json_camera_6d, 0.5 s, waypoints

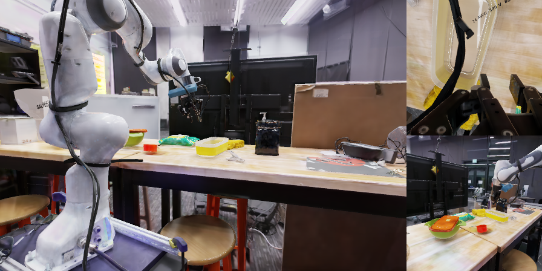R -44 -84 1080, 28 91 29, -94 21 25, 32. Camera 232, 1 -99 -13
{"arm": {"position": [-0.044, -0.084, 1.080], "rotation": [-0.171, 0.345, -0.923, -0.944, 0.211, 0.254], "gripper": 0.032}}

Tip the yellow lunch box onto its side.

{"arm": {"position": [0.087, -0.041, 1.022], "rotation": [-0.425, 0.119, -0.897, -0.902, -0.140, 0.408], "gripper": 0.032}}
